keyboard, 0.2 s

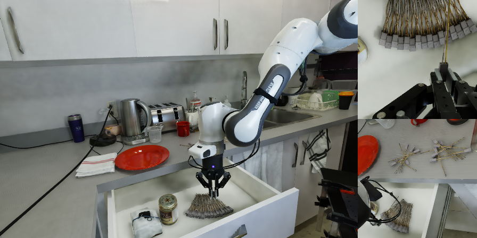R 101 441 557, -1 100 -9, 99 -1 -12, 11. Camera 383, -2 24 97, 100 7 0

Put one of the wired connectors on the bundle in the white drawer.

> x11
